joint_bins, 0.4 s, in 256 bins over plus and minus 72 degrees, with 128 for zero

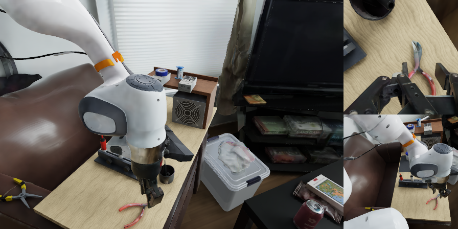R joints 24 36 -44 -144 70 153 137, 349 -225 262, 0 0 -100, -64 -77 0, 45. Camera 45 -392 744, 81 29 -52, 36 -93 4

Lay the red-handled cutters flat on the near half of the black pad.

125 132 132 130 133 129 124 129
